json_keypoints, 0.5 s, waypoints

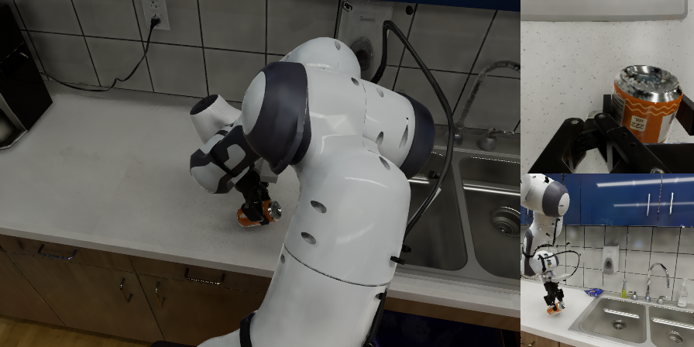R 531 100 255, -4 -39 -92, -100 -1 5, 59. Camera -115 8 1115, 67 11 -74, 16 -99 0
{"arm": {"points": [536.7, 147.0, 365.3, 571.0, 99.8, 253.2, 491.8, 99.4, 257.2]}}

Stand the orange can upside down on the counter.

{"arm": {"points": [549.3, 189.8, 352.3, 567.9, 96.1, 277.1, 528.4, 96.5, 277.3]}}
